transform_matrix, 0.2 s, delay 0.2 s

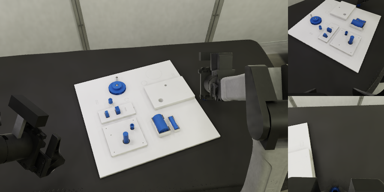R 456 -310 23, 76 -10 -64, -13 -99 0, 12. L 245 173 123, 50 -57 -65, -75 -67 2, 73. Camera -121 -5 711, 66 -10 -75, -16 -99 -1
right matrix: 0.639 -0.130 0.758 0.456 -0.084 -0.992 -0.099 -0.310 0.764 -0.001 -0.645 0.023; gripper: 0.012
left matrix: 0.445 -0.745 0.497 0.245 -0.478 -0.667 -0.572 0.173 0.758 0.017 -0.653 0.123; gripper: 0.073

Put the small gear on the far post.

right matrix: 0.561 -0.109 0.820 0.474 -0.064 -0.994 -0.088 -0.299 0.825 -0.003 -0.565 0.096; gripper: 0.000
left matrix: 0.445 -0.745 0.497 0.245 -0.478 -0.667 -0.572 0.173 0.757 0.017 -0.653 0.123
